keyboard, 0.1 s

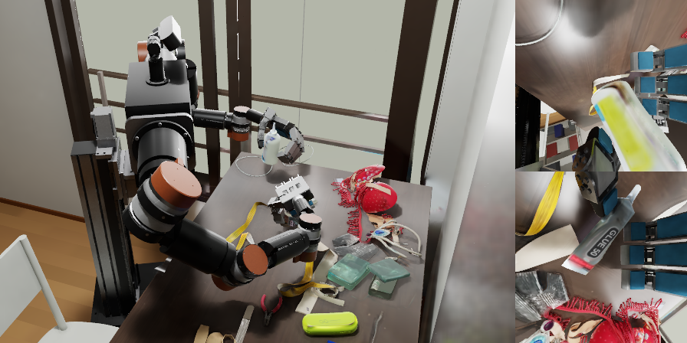R 123 1263 1554, 36 93 -5, -33 7 -94, 17, tips -99 -68 134, -93 -101 130, -63 -110 120, -38 -127 117. L 47 1152 1823, -47 57 -68, 88 33 -33, 46, tips -101 58 140, -107 128 140, -76 138 136, -42 139 125. Camera 1316, 0 56 83, 100 0 0

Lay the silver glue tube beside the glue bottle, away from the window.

R> d2 f8 w5 q1 x1 L> x1
